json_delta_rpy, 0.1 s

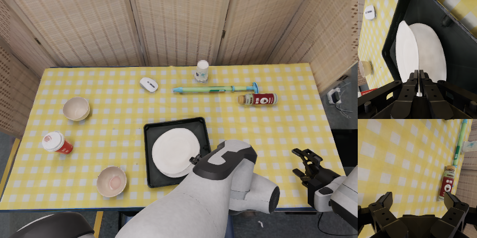R 398 -440 126, 66 27 -70, 65 26 72, 85. L 399 -71 89, 44 57 -70, -43 -55 -72, 3. Camera 234 -24 857, 41 2 -91, 2 -100 -1

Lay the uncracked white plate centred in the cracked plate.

{"left": {"position": {"x": -0.8, "y": -1.0, "z": -8.1}, "rotation": {"roll": -0.2, "pitch": 0.1, "yaw": 0.0}, "grip": 0.00}}
